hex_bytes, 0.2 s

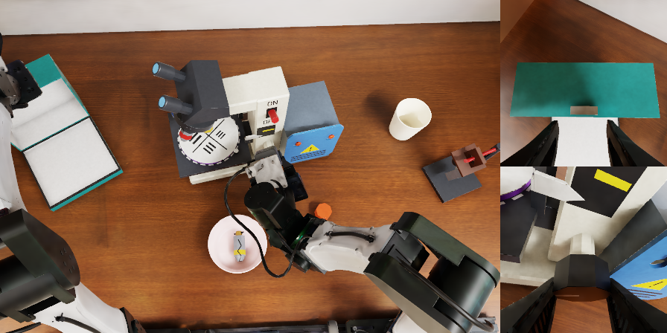R 59 806 322, -5 45 89, 92 -33 22, 42. L -431 662 412, -34 79 50, 83 0 56, 42. Camera 888, 1 93 37, 100 -1 0

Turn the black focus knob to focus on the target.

8008087FF8728088D6A688007F186E8008008008AB
